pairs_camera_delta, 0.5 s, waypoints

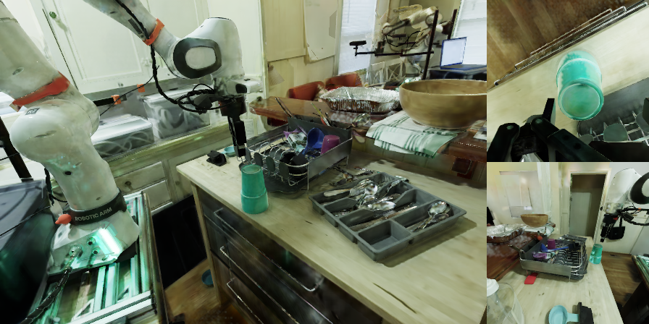R -12 -33 737, 12 90 41, -19 -39 90, 84. Camera 486, -10 -90 -43

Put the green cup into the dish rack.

position x=+34 y=+33 z=+11 rotation rx=+1.3 ry=-1.7 rz=+0.9
